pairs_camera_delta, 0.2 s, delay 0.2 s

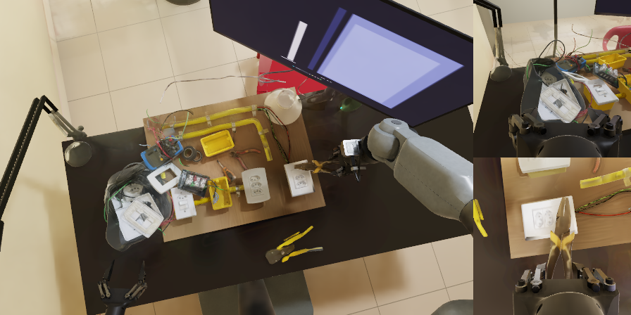R 314 30 1008, -16 25 96, -11 -97 23, 44. L -323 314 902, 2 -75 66, 100 3 0, 89. Camera 1111, 0 -13 -99

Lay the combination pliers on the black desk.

R: position x=+37 y=+67 z=-12 rotation rx=+0.1 ry=-3.7 rz=-23.3 grip=-44
